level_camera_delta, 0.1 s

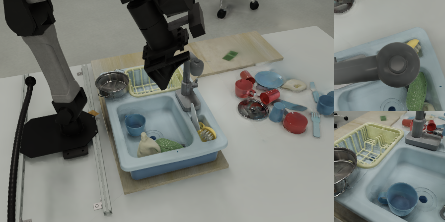R -13 458 601, 42 91 1, -2 2 -100, 51. Camera 701, 0 68 73, 100 0 0

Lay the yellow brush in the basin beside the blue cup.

R534493508499507501501
